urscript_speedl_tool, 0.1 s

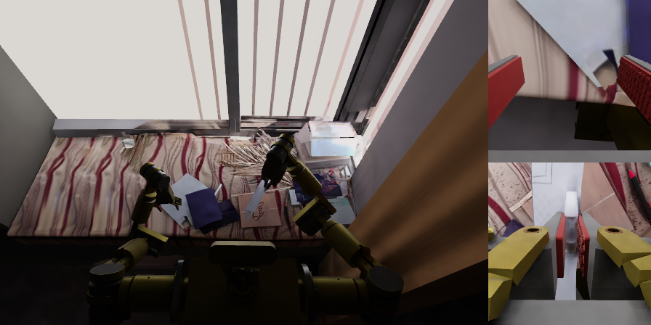R 102 1132 657, -13 99 6, 88 14 -46, 8. L -368 1250 596, 1 100 1, 100 -1 9, 73. Camera 1358, 0 82 57, 100 1 0

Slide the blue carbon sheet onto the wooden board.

speedl(in_tool([0.082, -0.093, -0.054, 0.16, 0.30, 0.87]), a=5) # right
rq_move(253) # right
speedl(in_tool([0.049, 0.240, 0.026, 0.00, 0.03, -0.31]), a=5) # left
rq_move(57) # left
